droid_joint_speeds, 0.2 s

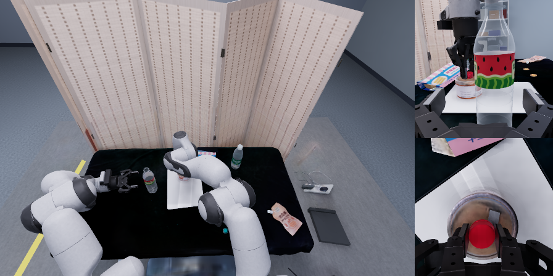R joints 20 53 11 -71 -11 123 13, 669 105 83, 1 0 -100, -43 -90 -1, 28. L joints 43 51 -6 -98 -66 81 107, 552 361 124, 24 -97 0, -97 -24 -3, 85. Camera -60 -49 1156, 69 1 -72, 5 -100 4

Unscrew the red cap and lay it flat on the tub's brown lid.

[-0.01, 0.00, 0.00, -0.01, 0.00, 0.00, 0.00, 0.85, 0.00, 0.00, 0.00, 0.00, -0.01, 0.00, 0.01, 0.00]
